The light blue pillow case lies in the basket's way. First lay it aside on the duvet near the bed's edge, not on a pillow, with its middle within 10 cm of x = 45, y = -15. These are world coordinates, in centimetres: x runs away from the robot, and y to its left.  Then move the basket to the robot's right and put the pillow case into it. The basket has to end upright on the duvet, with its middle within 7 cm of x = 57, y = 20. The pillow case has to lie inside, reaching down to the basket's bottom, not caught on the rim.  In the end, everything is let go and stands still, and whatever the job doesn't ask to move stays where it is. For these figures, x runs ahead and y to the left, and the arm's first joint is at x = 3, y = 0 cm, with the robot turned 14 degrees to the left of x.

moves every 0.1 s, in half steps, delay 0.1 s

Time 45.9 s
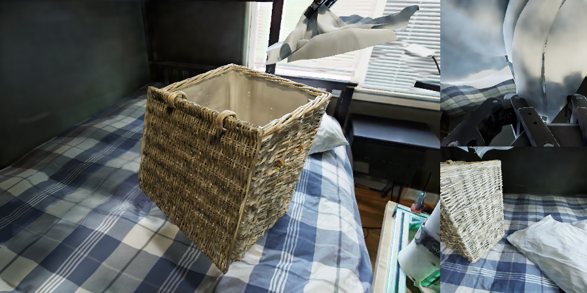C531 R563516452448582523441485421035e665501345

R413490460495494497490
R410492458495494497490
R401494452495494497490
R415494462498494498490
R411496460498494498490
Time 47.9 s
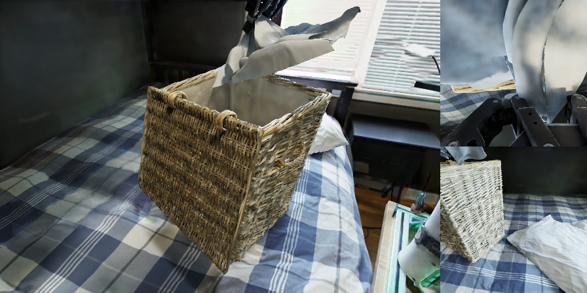C531 R520523425456588518439486422034e648497353

R460508473493496495490
R462508473493496495490
R460508473493496495490
R462508475495494495490
R467506478495494497490
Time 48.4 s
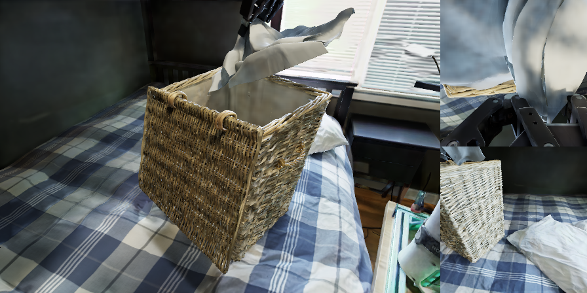C531 R518524423458589516439485422034e646497354

R469502479495494497490
R474500481496496499490
R474498483496496499490
R474500483496496499490
R474500481496494499490
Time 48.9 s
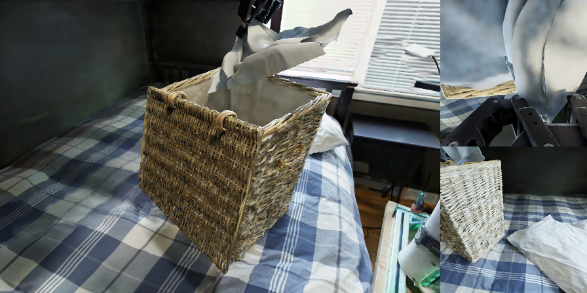C531 R517525422459590516439486422034e645497355

R477500484496496499490
R484500491
R491500498
hold
hold
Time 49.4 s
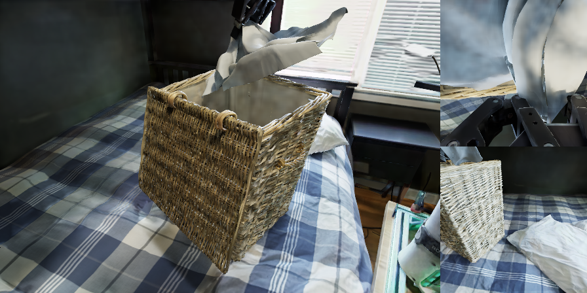C531 R513525420459590514440485421034e643497357

R504498499
R504498499
R504500499
R504500497
R504500497
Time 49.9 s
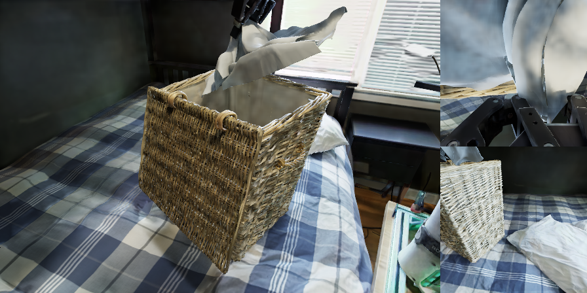C531 R513525421459590514440485422033e643497357

R503500495
R503500495
R503500495
R503500495
R504500497
R504500497
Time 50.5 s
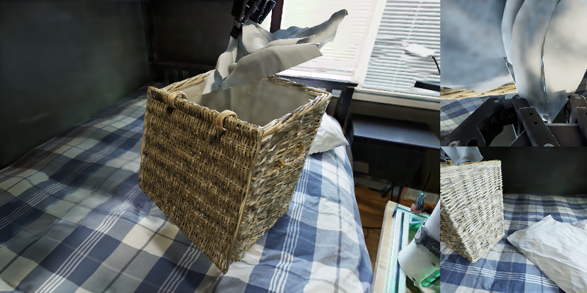C531 R513525421459590514440484422033e643497357

R504502497
R502502500
R502504500
R502504500
R502504500
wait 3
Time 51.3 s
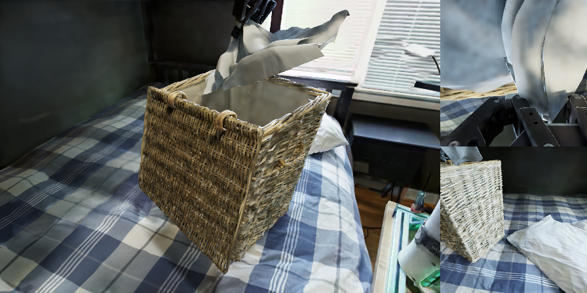C531 R514525420459590513440484422033e643497357

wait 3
R496526501497498494490
R496550501492498489490
R496578501486498482490
R493594504484498479490
R489596506481498477490
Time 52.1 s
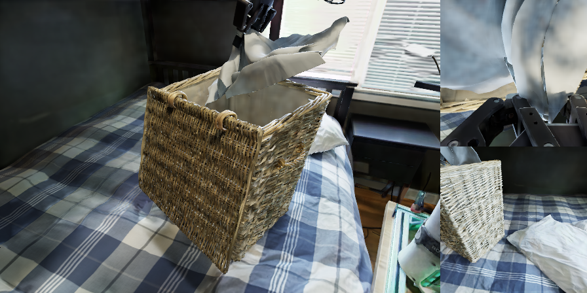C531 R515532419463593510439484422032e642497358

R485598507481498477490
R485598507481498477490
R487596507481498477490
R487594507483498477490
R487594507483500477490
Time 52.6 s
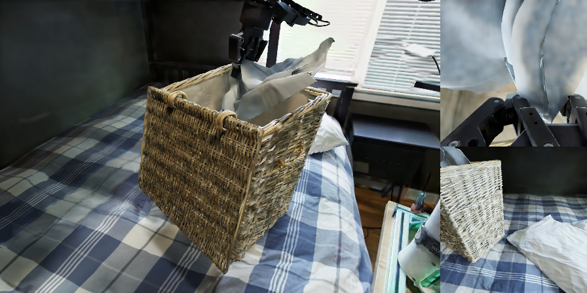C531 R515551420477597499437484424032e635498363

R485590507484500479490
R483590507484502481490
R483590507486502480490
R483584507486502480490
R485586507488504480490
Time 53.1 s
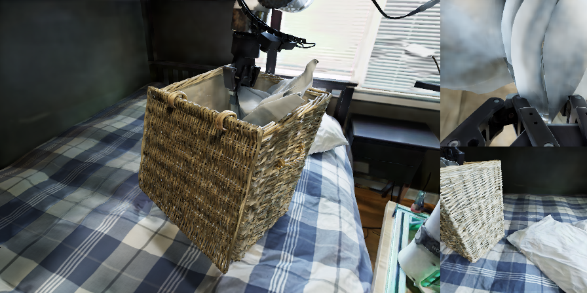C531 R514569420489599490435485426032e627500368

R483588509488506482490
R483580509489508484490
R482584510491508483490
R482588510491508485490
R481582508493508487490
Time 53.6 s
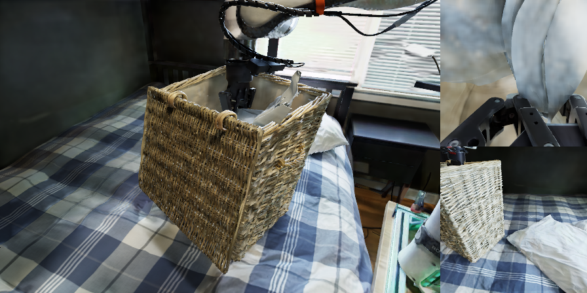C531 R515585420498599483432487428031e619503373

R480586510494506491490
R478590511496506493490
R478584511499506496490
R481590508499506496490
R485594507
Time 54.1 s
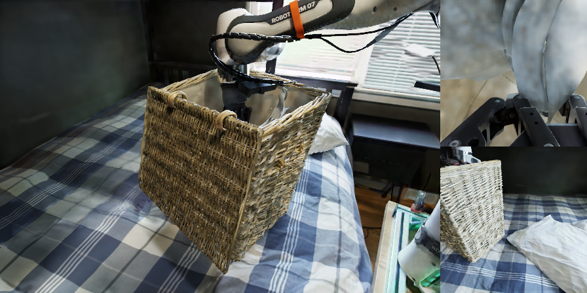C531 R514601421504598480430488429031e613506377

R487580507e476518525
R487584507e476520525
R489588506
R491568508
R491566506
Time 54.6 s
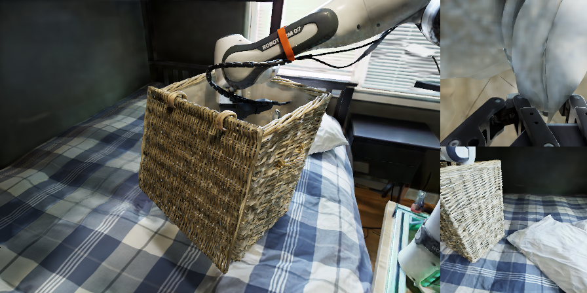C531 R513616421504598478429488430031e609509380

R491560506
R491550506
R491550508
R491546508
R491542508
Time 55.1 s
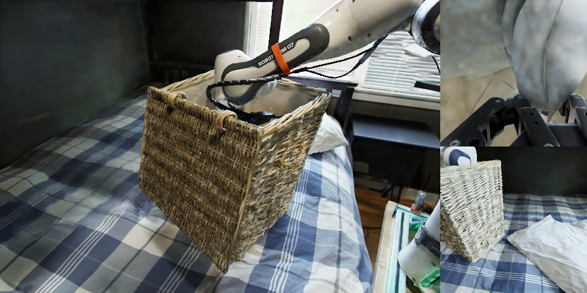C531 R513625421504598479429488431030e606511382

R491534506
R493530505
R493528505
R493528505
R491530506
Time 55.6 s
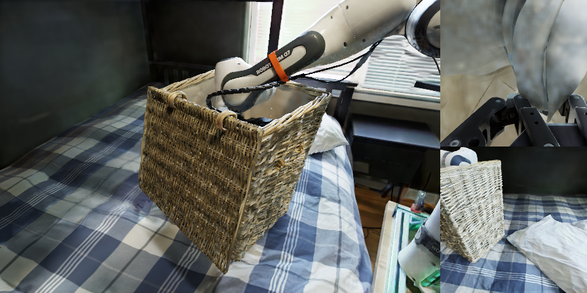C531 R513630421505598479428488431030e604512382

R491530506
R491526506
R491520506
R491514506
R493510505
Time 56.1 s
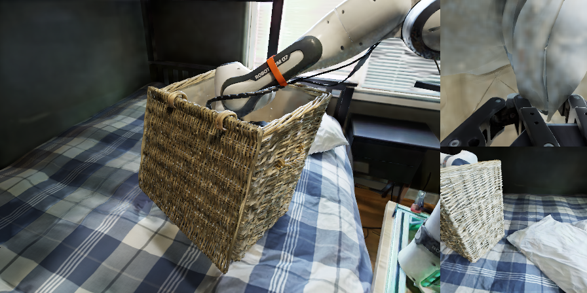C531 R513633421505598479428488431030e603513383

R493510505
R493510507
R497508507
R497506507
R499502506
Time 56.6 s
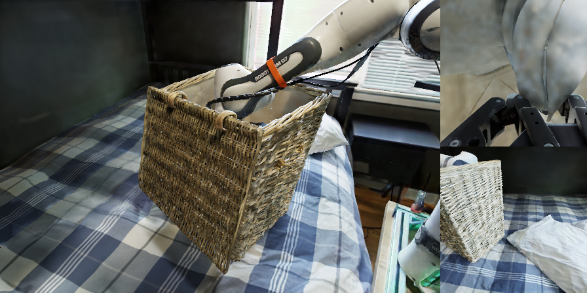C531 R512634421504598479429488431030e603513384

R499502506
R499502506
R499502506
R499502504
R499502504
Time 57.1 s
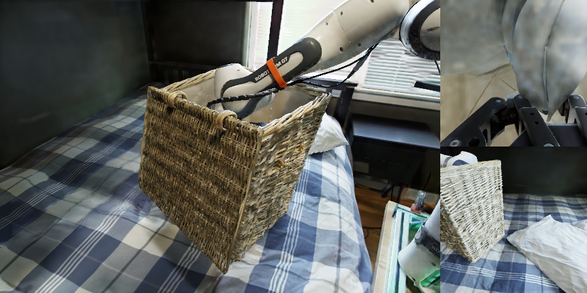C531 R512634421504598479429488431030e603514384

hold
hold
hold
hold
hold
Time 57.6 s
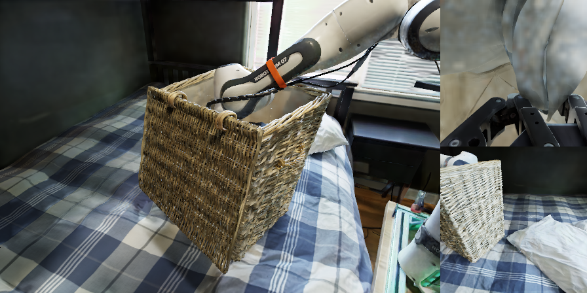C531 R512634422504598480428489431029e603514384

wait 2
R502500500498500498540
R502498500498500498540
R502496500498500498540
R501490496498500498540
R495466495498500500535
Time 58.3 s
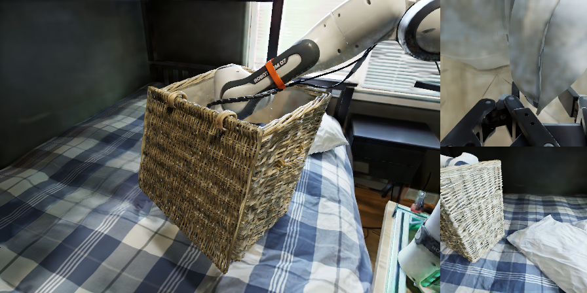C531 R512635422504598480428489431049e603514385

R493444495498500500527
R495408495498500500518
R498380492498500500510
R504348491
R508328488
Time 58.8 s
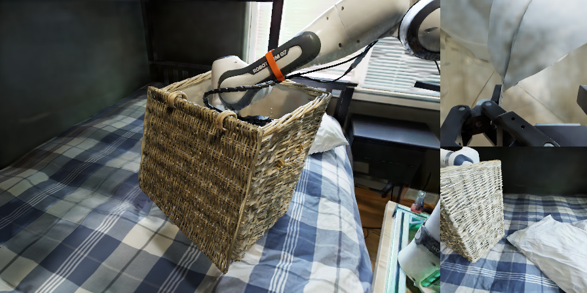C531 R510627424504598480428489431080e604513384

R513318485502498500500
R515318483504498501500
R517322482509498502500
R519324480511498502500
R518328476513498504500
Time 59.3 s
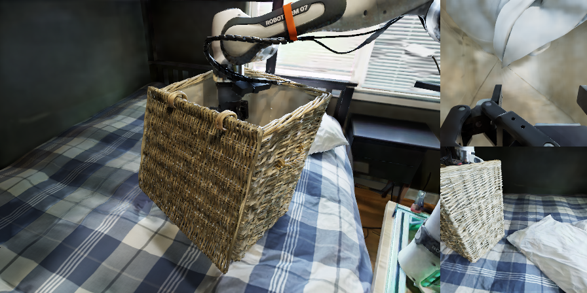C531 R511597425503599483428490431080e611507379

R517328474515498503500
R519330472515498505500
R519330472515498505500
R519336472515498505505
R517340474515498505505
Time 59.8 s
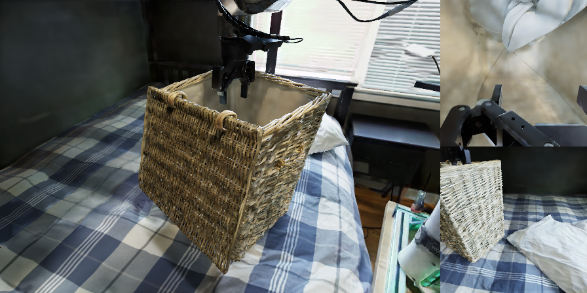C531 R513567426500600495429496430081e618503374

R515366475513498504505
R513390473509498502500
R509430474
R505460475
R503480475
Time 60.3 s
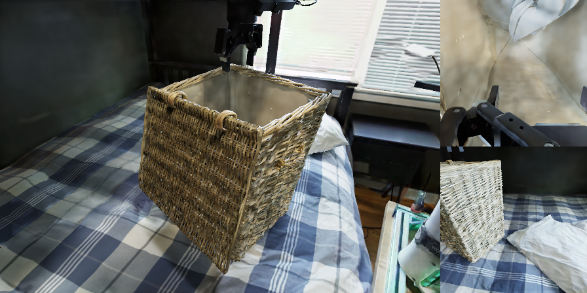C531 R514547426497600503428500430086e621502371

R503486475
R503488475
R502488477
R501490484
R502494489
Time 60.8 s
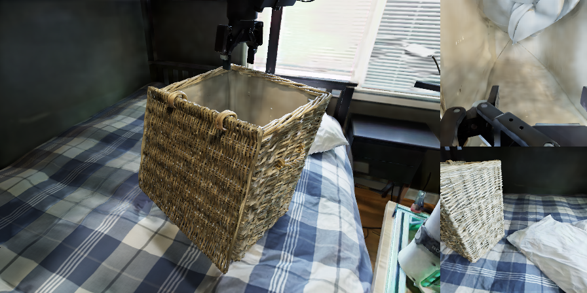C531 R515546423498600503429501430086e621502371

R503496495
R504498497
R504500497
hold
hold
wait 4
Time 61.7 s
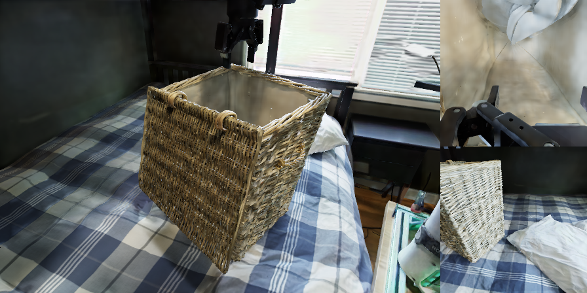C531 R515545422498600503429500429086e621502370

hold
R502502502
hold
hold
hold
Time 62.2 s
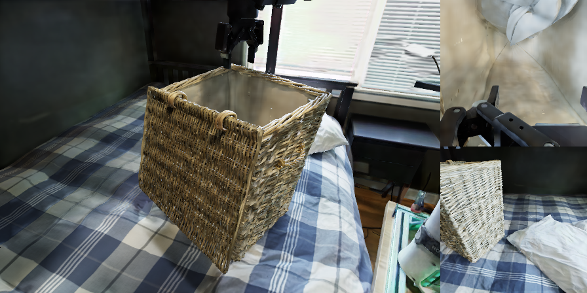C531 R515545422498600502429500430086e621502371

hold
hold
hold
hold
hold
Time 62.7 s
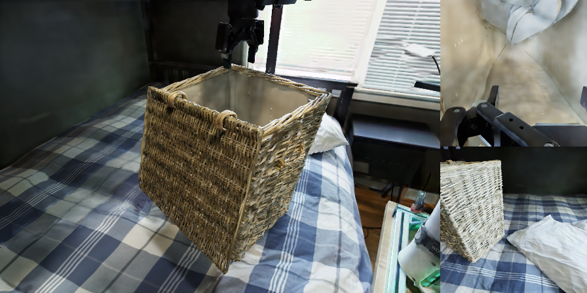C531 R515545422498600502429500430086e621502370

hold
hold
hold
hold
hold
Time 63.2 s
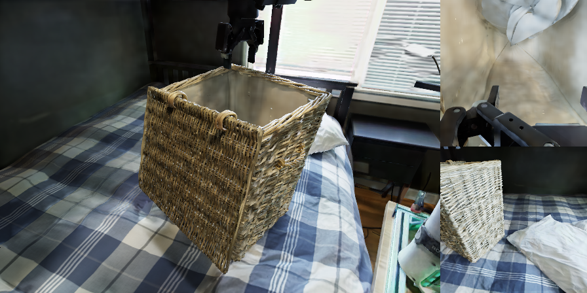C531 R515545422498600502429500430086e621502370

done
